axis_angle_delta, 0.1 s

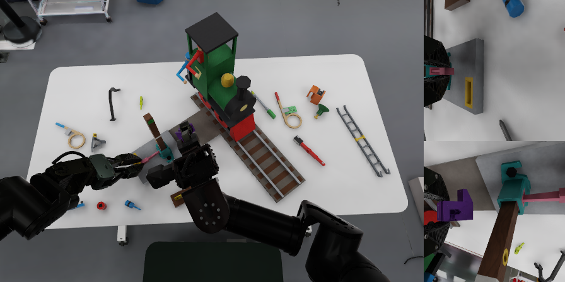R 524 69 78, 74 15 -66, 56 40 72, 28. L 427 218 54, 42 -57 -71, 81 59 -1, 11. Camera 161 -12 856, 39 1 -92, 0 -100 -1

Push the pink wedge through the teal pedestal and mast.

right position: 0.0 0.0 0.0; rotation: -0.80 -0.57 0.16 0.1; gripper: 0.0
left position: 0.2 -0.3 -0.1; rotation: 0.59 0.19 0.78 0.1; gripper: 0.0
